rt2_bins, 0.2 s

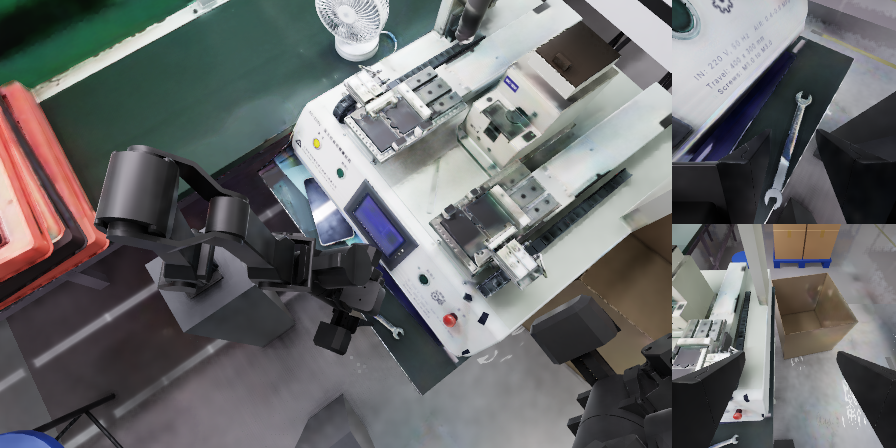R 354 -219 354, 75 -2 -66, -2 -100 0, 86. L 213 -11 37, 37 -58 -73, -83 -55 2, 40. Camera 112 -43 797, 18 25 -95, 82 -58 0

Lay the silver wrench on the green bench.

0 128 128 128 128 128 128 1 129 127 125 128 128 128 132
